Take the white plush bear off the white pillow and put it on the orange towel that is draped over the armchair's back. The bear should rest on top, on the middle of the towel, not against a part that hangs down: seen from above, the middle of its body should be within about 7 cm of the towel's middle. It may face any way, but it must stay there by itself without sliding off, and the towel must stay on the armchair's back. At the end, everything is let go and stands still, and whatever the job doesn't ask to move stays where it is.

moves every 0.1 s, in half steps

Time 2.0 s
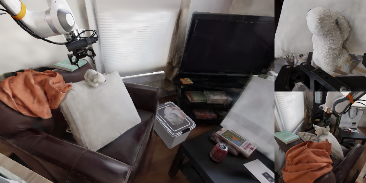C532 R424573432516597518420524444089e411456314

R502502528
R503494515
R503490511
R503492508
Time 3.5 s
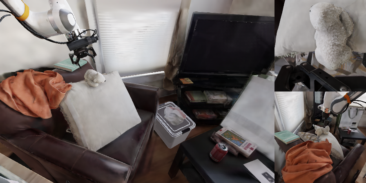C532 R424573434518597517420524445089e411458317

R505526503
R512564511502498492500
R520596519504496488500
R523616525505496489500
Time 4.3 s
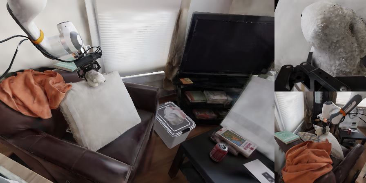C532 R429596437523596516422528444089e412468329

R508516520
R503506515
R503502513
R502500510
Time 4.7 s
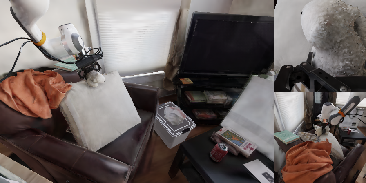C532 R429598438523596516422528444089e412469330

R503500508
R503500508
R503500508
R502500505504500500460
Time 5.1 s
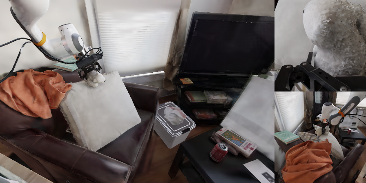C532 R429598439523596518422529444087e411470330

R501502503502500501460
R500502500500500500460
R500504496500500500460
R501506494499500502460
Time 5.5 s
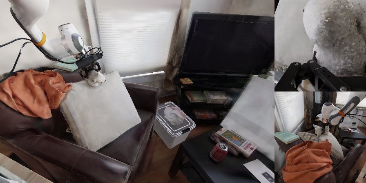C532 R429597440524595519423530444072e411470330

R501506494499500502460
R501506494499500502460
R501506494
R501506494
R501504494
R501504494
R501492494
R501478494
R501444494
R501412494
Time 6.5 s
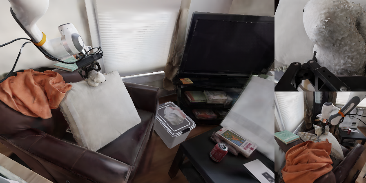C532 R430596440524595519422530445072e411469330

R500400491
R498398490
R495422488
R493448487
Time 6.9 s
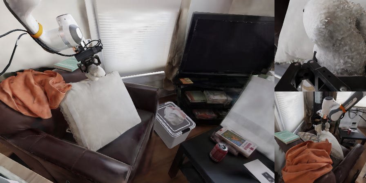C532 R431586441524595520422531446072e411466326

R491468487
R491476487
R491476487
R492474489
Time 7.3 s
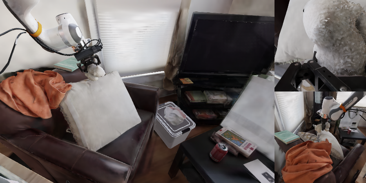C532 R430586440524595519422531445072e411465325

R493474492
R496478494
R498486495
R500496496
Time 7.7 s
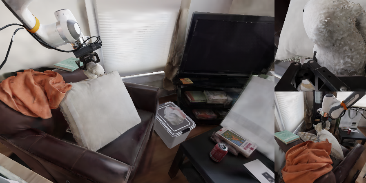C532 R429582439523596519422530444072e411463324

R499504497
R500506500
R499506502
R500502504
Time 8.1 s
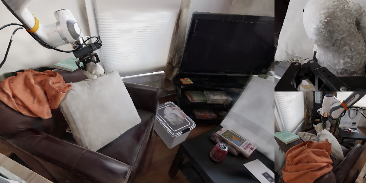C532 R429583438523596518422529444072e411463323

R500502504
R500502504
R500502504
R500502504
R500502504
R500502504
R500502504
R500502504
R500502504
R500502504
R500502504
R492492503
R482482500
R454456494502496501490
R428430488503494504490
R393404477504492506490
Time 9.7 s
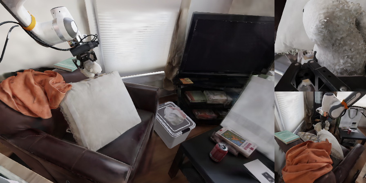C532 R423578440521596521423529443072e410461321

R371390461504490509490
R355392446503488511490
R348402436503486511490
R347422431502484510490
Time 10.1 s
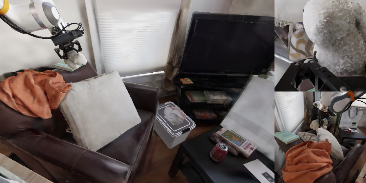C532 R399564438513595527426527439072e406456313

R345438430502484510490
R343458434503484513490
R341472437503484513490
R341488442503486511490
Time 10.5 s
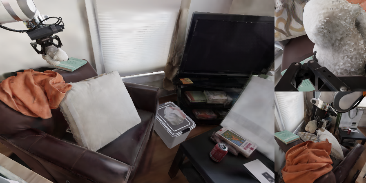C532 R373557431503595530431524432072e402452306

R341500446506488510490
R343522451504492509490
R347542453504494506490
R368576464
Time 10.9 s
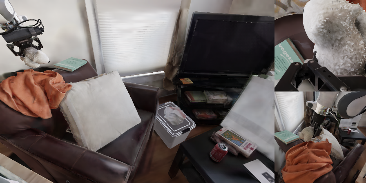C532 R347560424496595532434521428072e397453305

R387608474
R423620488
R452620498
R480592508
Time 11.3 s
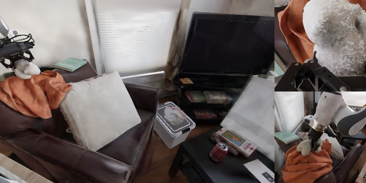C532 R334577419495595531434520428071e392458313

R495562513
R501536516
R502524514
R503518508
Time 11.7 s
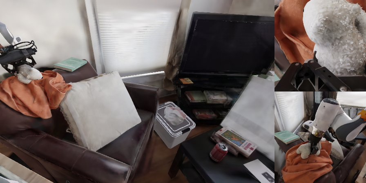C532 R333583420494595532434520428071e391461316

R504516506
R504514505
R504512505
R504510505
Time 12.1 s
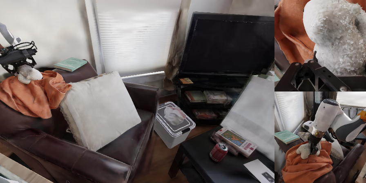C532 R333583420495595532434521428071e390461317

R504510505
R504510505
R505508503
R505508503
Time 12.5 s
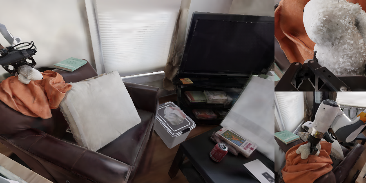C532 R333584421496594533434522428071e389461317

R506506501
R505506498
R505506498498500499518
R505504498500500500518
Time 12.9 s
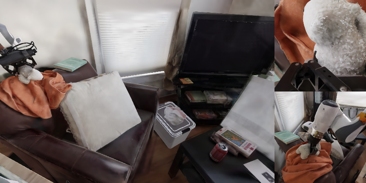C532 R333584421496594533434522429074e389462317

R505504498500500500518
R504502497500500500512
R496492498
R492486498
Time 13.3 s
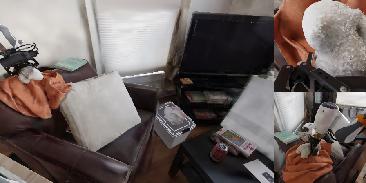C532 R335586421497595532433522429089e389462318

R492486498
R493486496
R496488495
R498492495
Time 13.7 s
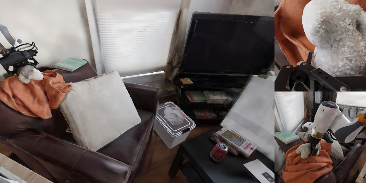C532 R334585422496594533434522429089e389462318

R500494496
R503498495
R505494491
R504488488
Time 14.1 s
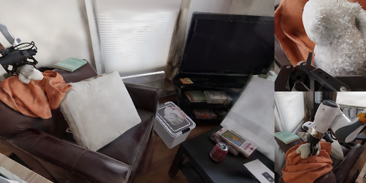C532 R333584422496594533434522429089e389461317

R505466482
R506446474
R509420464
R515400454
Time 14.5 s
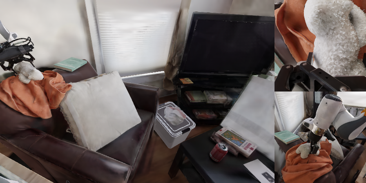C532 R332576420495594535433523429089e391458313

R517400453
R519408454
R520436461495498497500
R518460469495498497500
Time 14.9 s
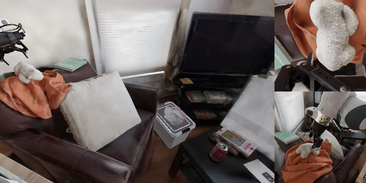C532 R333562415496593535432524430089e394452303

R514484478495496497500
R512500486494496499500
R510506489494496499500
R508506493494498499500
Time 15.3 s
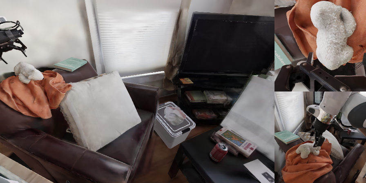C532 R334560414497594535433524430089e394451301

R505504494494498499500
R505504494494498499500
R505502496
hold
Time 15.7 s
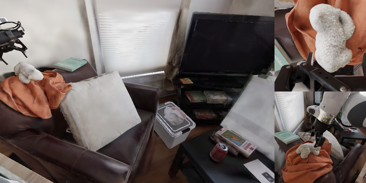C532 R335561413497594533433522429089e394451301

hold
hold
hold
hold
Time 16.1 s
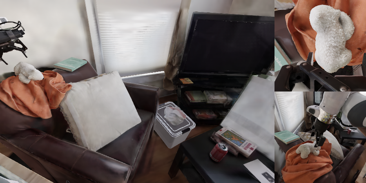C532 R335561412497595532434522429089e395451301

hold
hold
hold
hold
